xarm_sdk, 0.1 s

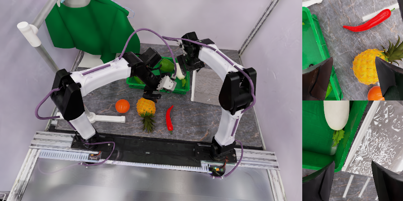R 411 -173 140, 43 -8 -90, 33 -91 24, 66. L 226 -6 178, -11 -64 -76, -94 31 -13, 75. Camera -184 13 837, 49 2 -87, 8 -100 2
right.set_servo_cartesian([410.7, -172.6, 140.2, 165.0, -21.3, 25.4])
right.set_gripper_position(670)
left.set_servo_cartesian([226.2, -5.5, 178.2, -170.4, -39.4, -114.5])
left.set_gripper_position(753)

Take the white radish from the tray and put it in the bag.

right.set_servo_cartesian([463.2, -123.4, 115.6, 154.5, -24.1, 29.3])
right.set_gripper_position(666)
left.set_servo_cartesian([259.3, 10.9, 219.5, -182.6, -56.2, -85.0])
left.set_gripper_position(756)
